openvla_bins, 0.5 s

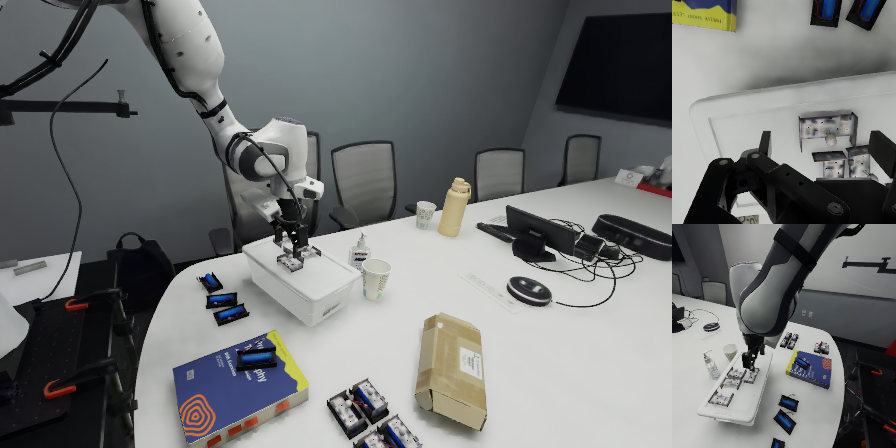R -133 70 891, -8 88 47, -64 -41 65, 88. Camera 664, 8 -89 -45

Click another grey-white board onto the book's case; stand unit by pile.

128 127 146 129 120 125 255
